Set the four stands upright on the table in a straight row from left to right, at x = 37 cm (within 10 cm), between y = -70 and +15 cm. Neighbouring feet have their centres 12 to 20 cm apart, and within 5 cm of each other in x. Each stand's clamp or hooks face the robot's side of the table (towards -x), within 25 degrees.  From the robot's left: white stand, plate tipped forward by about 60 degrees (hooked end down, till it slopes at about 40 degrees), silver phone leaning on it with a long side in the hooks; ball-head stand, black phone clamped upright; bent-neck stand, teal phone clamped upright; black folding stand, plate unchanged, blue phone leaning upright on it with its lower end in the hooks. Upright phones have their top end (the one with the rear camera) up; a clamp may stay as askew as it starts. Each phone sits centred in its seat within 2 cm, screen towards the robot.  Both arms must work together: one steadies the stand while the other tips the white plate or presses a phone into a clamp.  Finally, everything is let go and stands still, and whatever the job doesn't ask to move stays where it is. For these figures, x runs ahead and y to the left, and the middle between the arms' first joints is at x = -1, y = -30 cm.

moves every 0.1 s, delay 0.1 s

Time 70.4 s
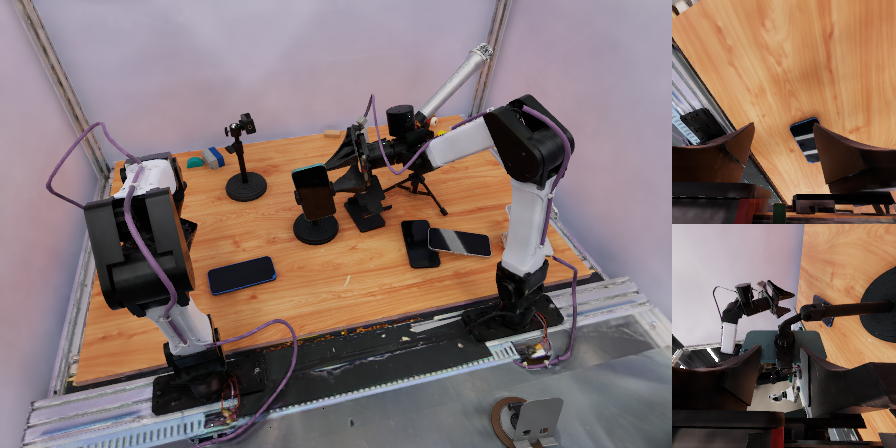C545 R496647433402518491517598508055 L413671391464593502520506598086

R529503454517488498500 L484468502504534497500
R517509452519486497500 L486471500504534498500
R510517453519486495500 L488472499505534498500
R504521451519484493500 L490474498505534499500
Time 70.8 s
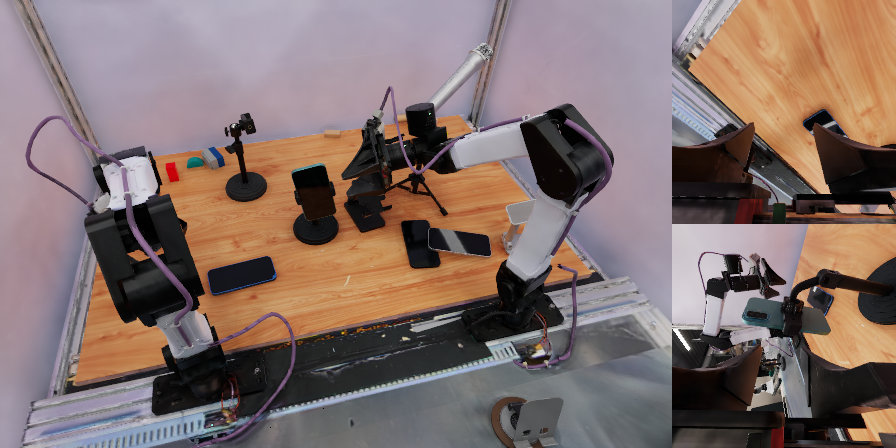C545 R503644423403519488515595529055 L409666389469595509543506590086

R503522453520485492500 L490474498506534499500
R504523457520487491500 L491476499507534500500
R506523459521488490500 L491477499507533500500
R507524461521488489530 L493478499507533500500
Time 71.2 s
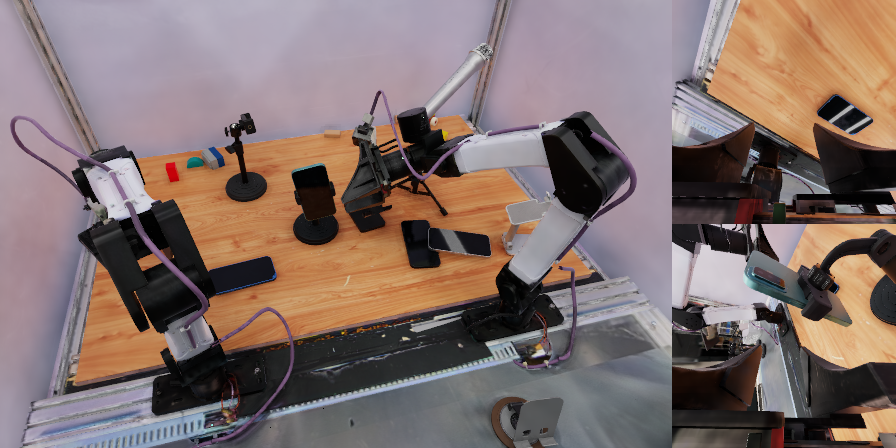C545 R501646409406527478511582556055 L406662384477596516569504573086

R507525463520488488530 L493478500508533501500
R506525465520487486521 L493479499508534501500
R505524467520487486500 L493480499509534501500
R501521471521487486500 L493480499509534502500
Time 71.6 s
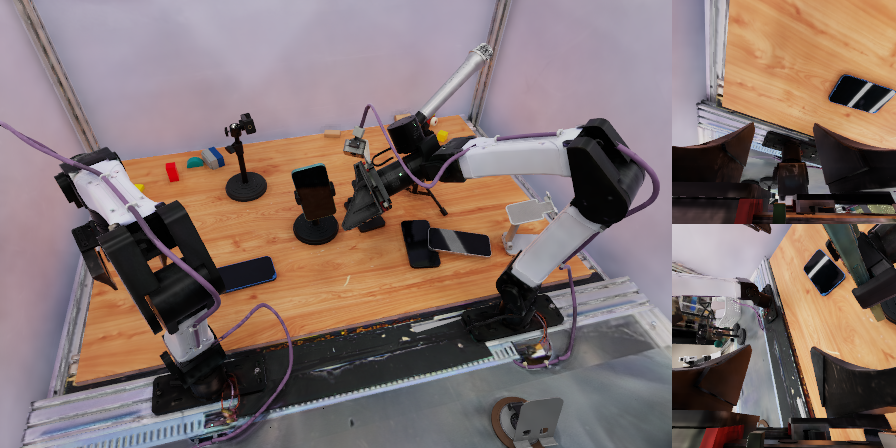C545 R501651397413541473509567574085 L404660380485597522586502551086

R498518475522487487500 L493481499510534502500
R491519481522487487500 L494481499510534502500
R485522486522487486500 L495481499510534502500
R476530493521488484500 L495482499511534503500
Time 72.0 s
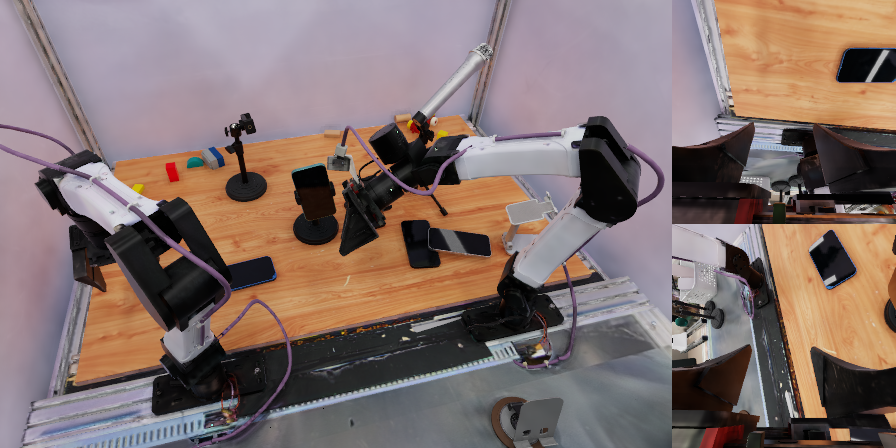C545 R497653390420553472501547588085 L402659376494596526596499526086

R470536498520488482500 L496484499511534502500
R464538504520487482500 L496485498510532502500
R459538508521487483500 L496486499510532502500
R456538513521486483500 L497487502510528502500
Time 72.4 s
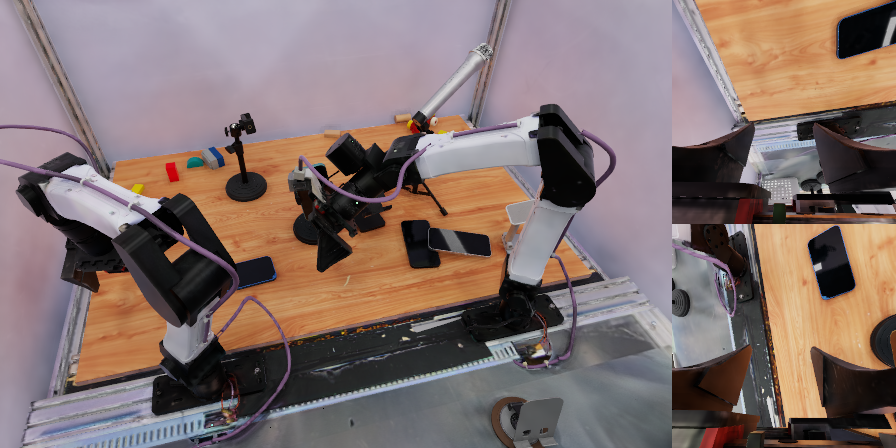C545 R484661390431568475493528596085 L401657372502596529600498499086

R454540516521486483500 L497489503510524501500
R454541522521485482500 L498489507509517501500
R457543527520485482500 L498489509509511502500
R467543528517486482500 L498489511508506502500
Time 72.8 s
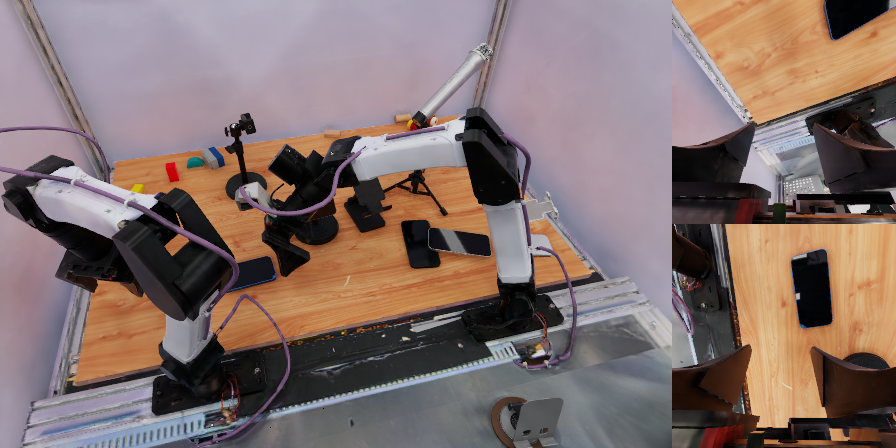C545 R464670398441579483481508598085 L401657370508595530598497481086

R477542528515487483500 L498489511508503502500
R490537522511490484500 L498489511508502501500
R498531518508492486500 L498489511508502501500
R507523510504495487500 L498490510507501501500
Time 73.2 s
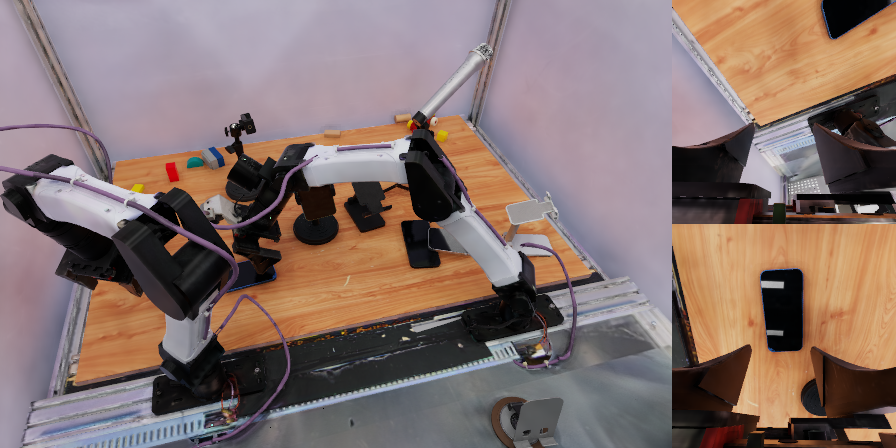C545 R453678406448585489472496596085 L401656371509594532598498479086

R512517503501497489500 L499494507505500501500
R514514499499499491500 L500497503503500500500
R514513498498500492500
R512512498498500493500
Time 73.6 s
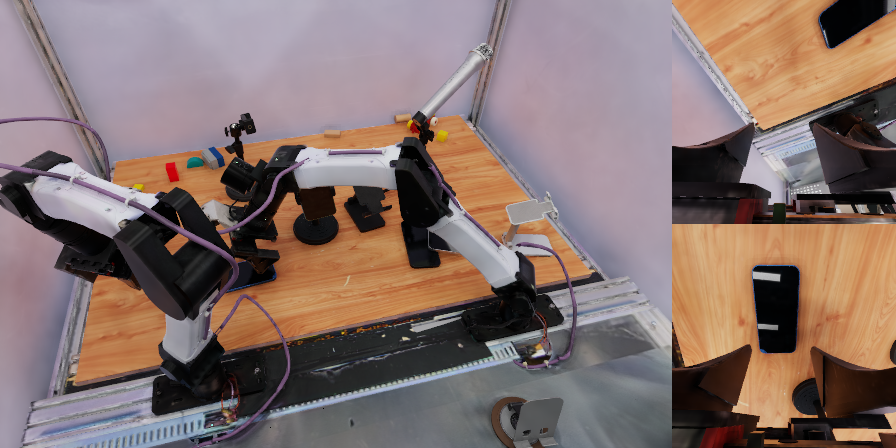C545 R452680407452587490468493594085 L401654373509593536598499478086

R512512497497500493500
R511512498498500493500
R508510498498500495500
R504506499499500497500
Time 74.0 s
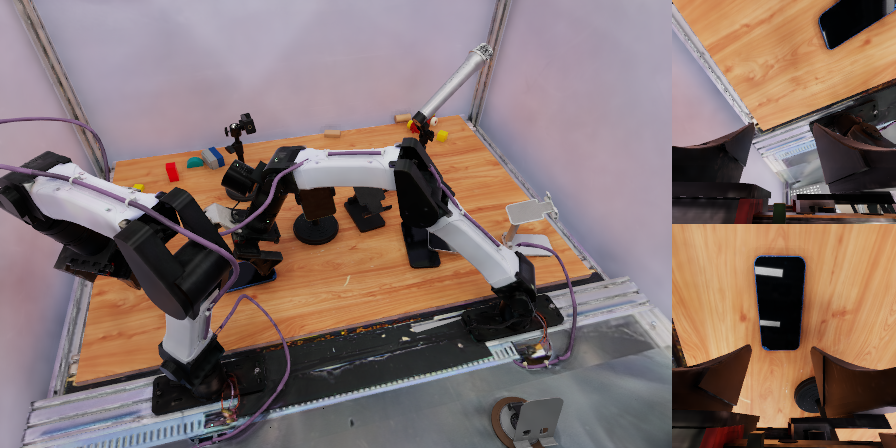C545 R455683407457590489467496594085 L400654373509593537598499478086

hold
R499498501
R498498501
R498498501
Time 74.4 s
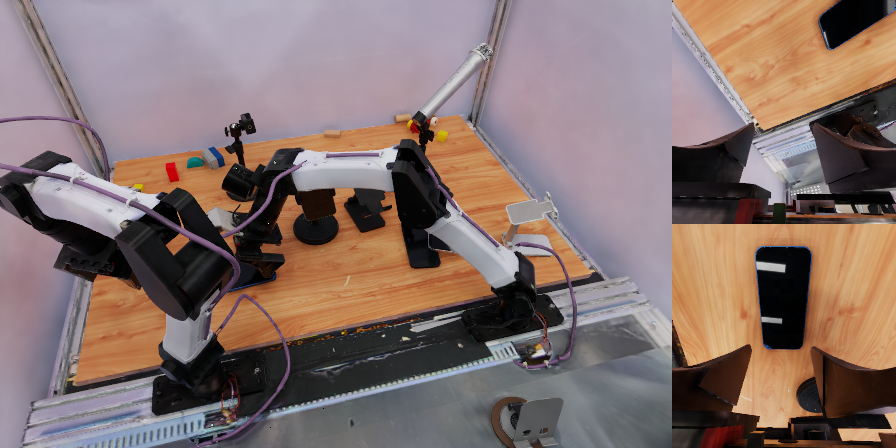C545 R456684406458590488467497594085 L400654373509593537598500478086

R498498501
R498499501
R498499501
hold
R498499500
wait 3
R495508499
R491515499
R491516498
R492518497
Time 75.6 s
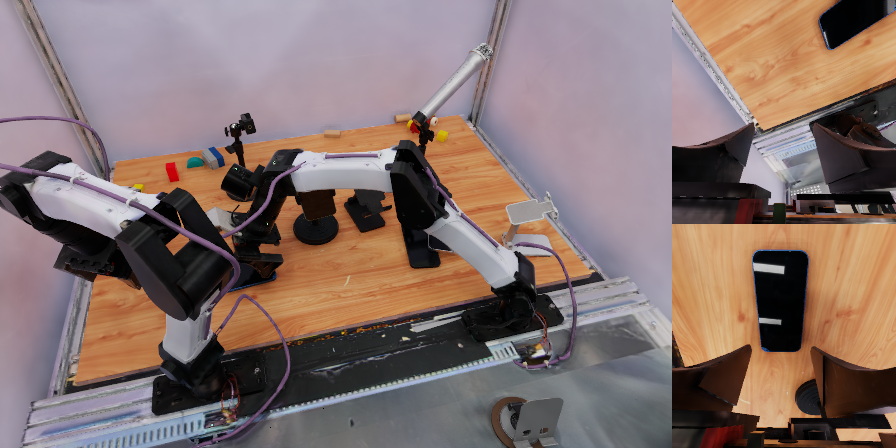C545 R454685407458590489467497594085 L400654373509593537598500478086

R493515496
R493509496
R493508496
R494507496
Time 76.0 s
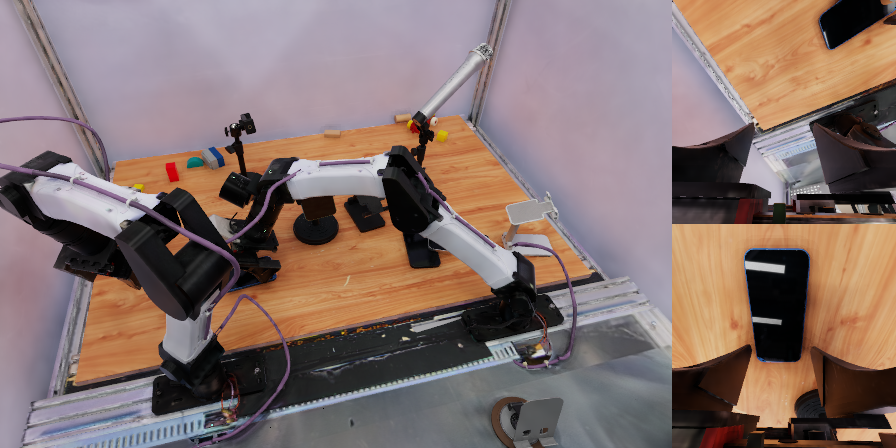C545 R453690408458590489467497594085 L400654373509593537598500478086

R494507496
R494508496
R495509495
R495509494
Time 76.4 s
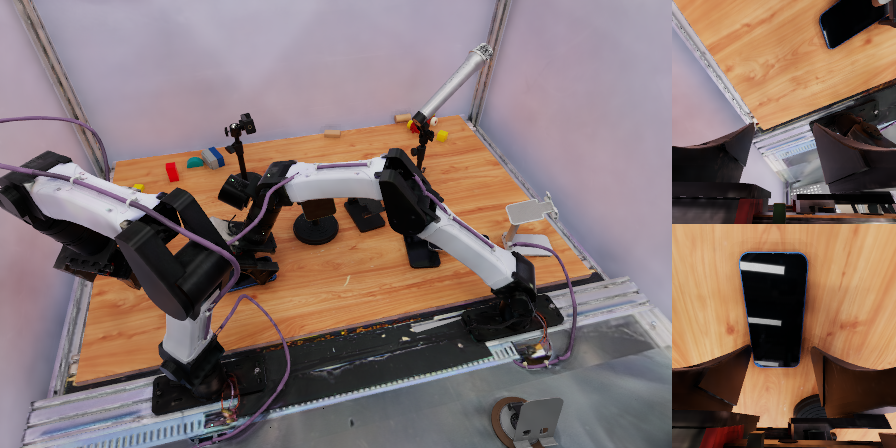C545 R452692408458590489467497594085 L400654373508593537598500478086

R496507494
R497506494
R498506494
R498506494
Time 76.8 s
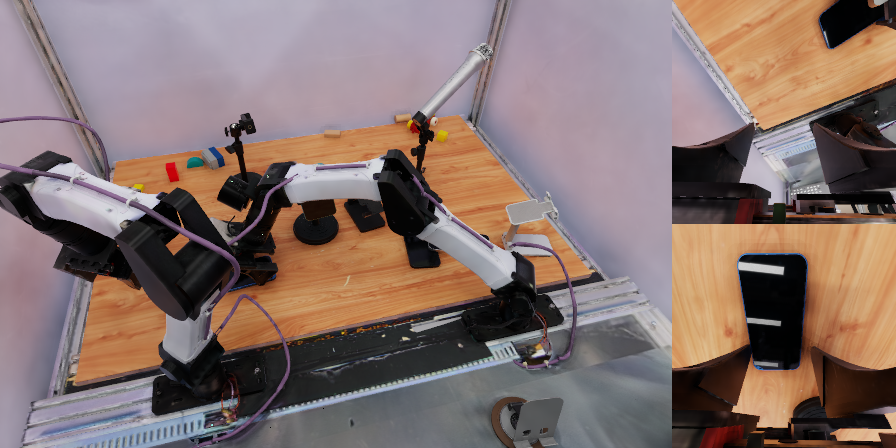C545 R451692408457590489467496594085 L400654373508593537598500478086

R498506494
R498506494
R498506494
R499506495
R501506496
R502506497
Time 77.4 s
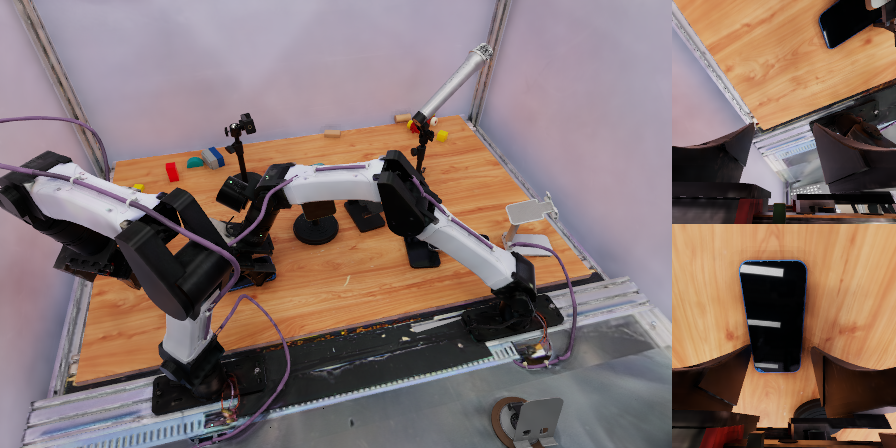C545 R450692407456589489468496595085 L400654373508593537598500478086

R503506498
R504506498
R504506498
R504506499
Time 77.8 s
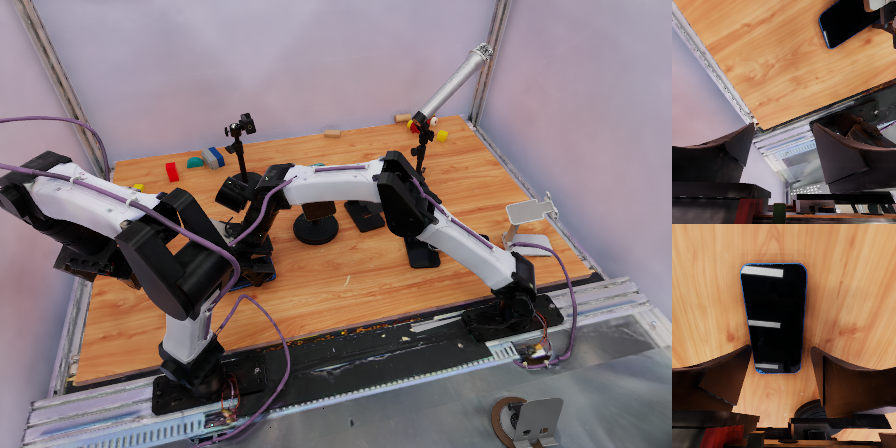C545 R449692407456589489468496595085 L400654373508593537598500478086

R504505499
R504505499
R504505499
R504505499
R506502498499500497500
R507499497498499497500
R506502496498499497500
R504504496498499497500
R503507496499499498500
R503507496499499497500
R504507496
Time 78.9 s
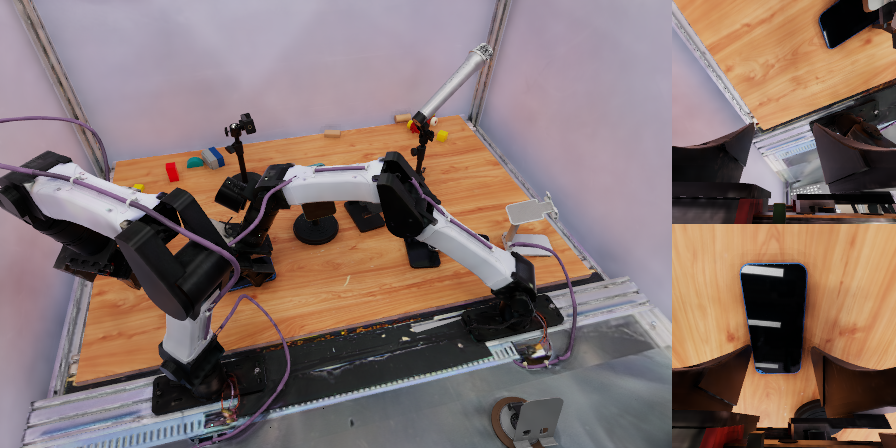C545 R449692407456589489468496595085 L400654373508593537598500478086

R504506496
R504506496
R504506496
R504507496
R504506496
R504507496
R504506496
R504507496
R504507496
R504507496
R504507496
R505503496
R507499497
R506501496
R505504496
R503507495499499498500
R503507495
R503507496
R503507496
R503507496
R503507496
R504507496
R503507496
R503507496
R503507496
R503507496
R504507496
R504507496
R504507496
R505503496499499498500
R507499497499499498500
R506502496499499498500
R505505496499499498500
R503507495499499498500
R503507495499499498500
R503507496499499498500
R503507496499499498500
R504507496499499498500
R503507496499499498500
R503507495499499498500
R503507496499499498500
R503507496499499498500
R503507496499499498500
R503507496499499498500
R503507496499499498500
R503507496499499498500
R503507496499499498500
R503502497
R502497498499499499500
R501493498
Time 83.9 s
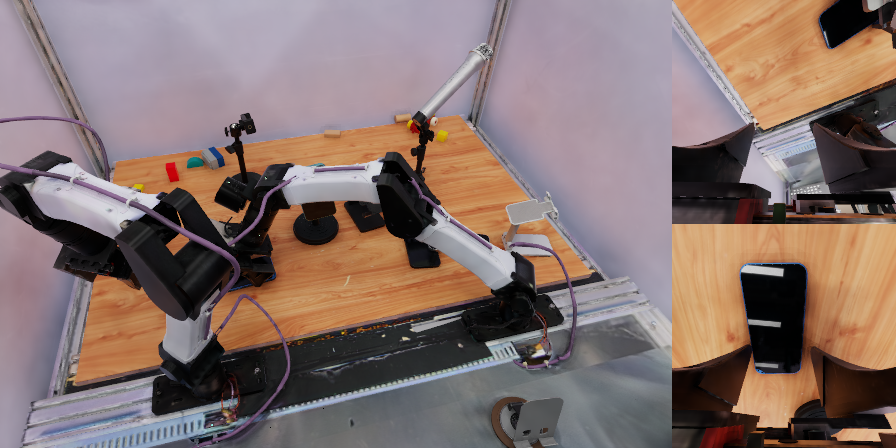C545 R449692407456589489468496595085 L400654373508593537598500478086

R501490498
R503492496
R505494494499499498500
R505494495
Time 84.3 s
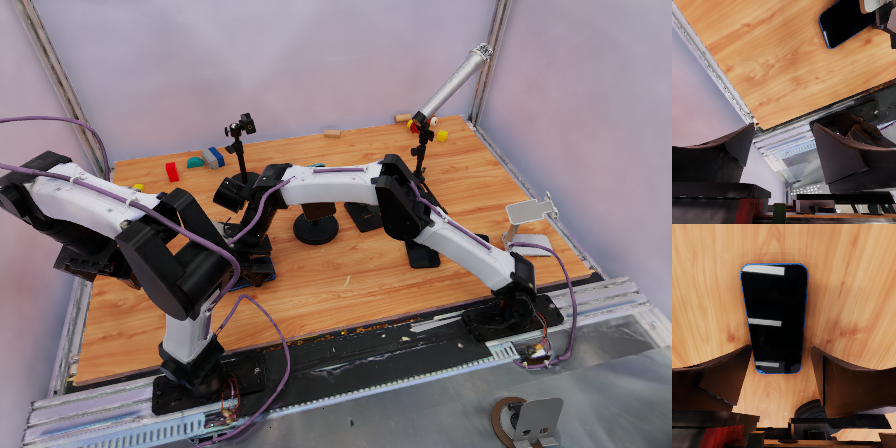C545 R449692407457590489468497595085 L400654373508593537598500478086

R504494495
R504497495
R503500495
R504500496
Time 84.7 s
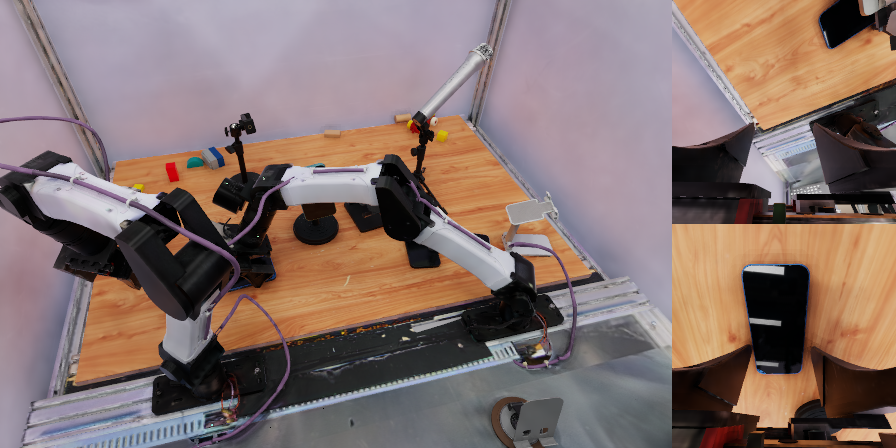C545 R449692407458590489468496595085 L400654373508593537598500478086

R504503496
R504506496
R504507497
R504507497
R504507496
R504507496
R504507496
R504507497
R504507497
R504507496
R504507496
R504507496
R504507496
R504507496
R504507497
R504507497
R504505496
R503503496
R503503496499499499460
R503503496499499499460
